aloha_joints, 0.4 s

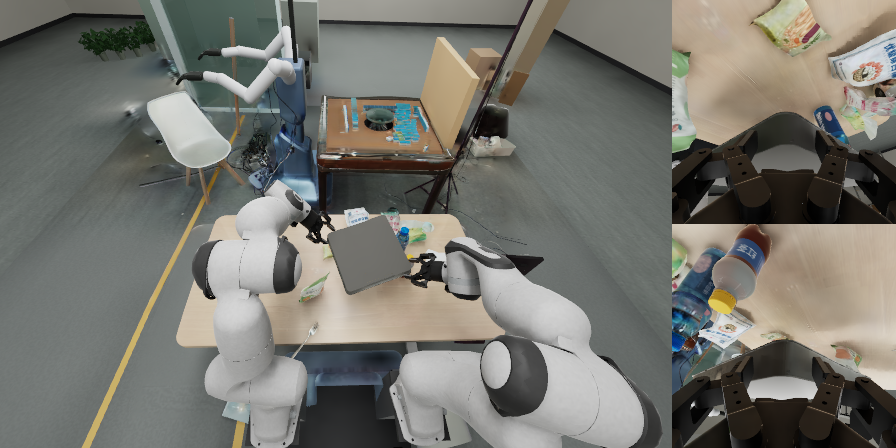R joints -1 -26 -20 -166 66 137 -7, 387 -258 219, 47 60 -65, -87 43 -23, 60. L joints -6 16 2 -115 -48 114 -81, 551 65 220, -14 -66 -73, 87 -43 22, 60. Camera -108 70 1106, 63 -3 -78, -2 -100 3
[-0.112, 0.272, 0.041, -2.014, -0.840, 1.991, -1.407, 0.71, -0.017, -0.447, -0.349, -2.891, 1.151, 2.396, -0.127, 0.71]

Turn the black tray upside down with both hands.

[-0.161, 0.372, 0.032, -2.002, -0.762, 2.026, -1.501, 0.71, 0.023, -0.289, -0.322, -2.887, 1.198, 2.438, -0.090, 0.71]
